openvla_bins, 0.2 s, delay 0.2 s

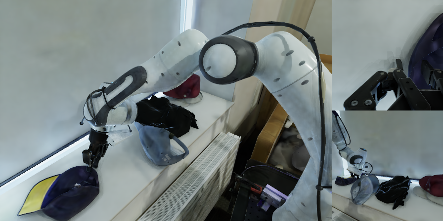R -295 225 802, -27 94 19, -29 11 -95, 35. Camera 661, 0 -83 -55

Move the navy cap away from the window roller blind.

128 128 128 128 127 128 92
